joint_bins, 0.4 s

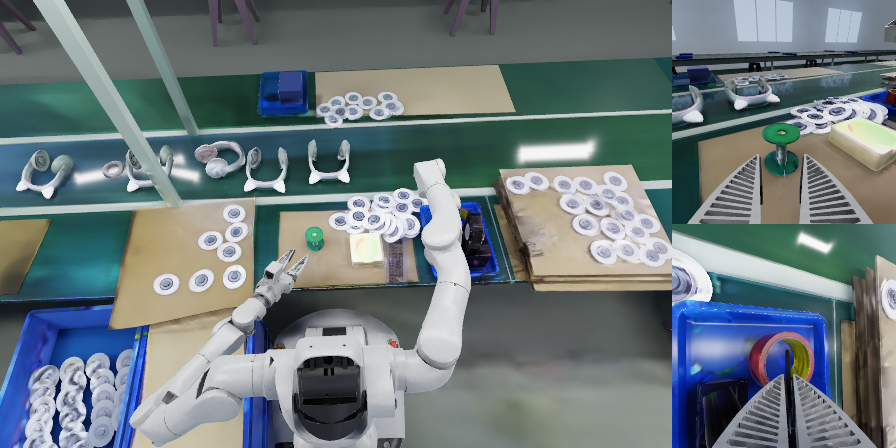R joints 17 -24 -105 -29 98 -71 -26, 658 -469 98, 18 -49 -85, 2 -87 50, 6. L joints 98 52 11 -129 -40 12 8, 502 120 99, 83 -44 -34, -47 -88 0, 45. Camera -194 -31 1414, 53 1 -85, -2 -100 -3

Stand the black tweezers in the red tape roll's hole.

124 140 120 148 115 131 151 7 128 128 128 128 128 128 128 96
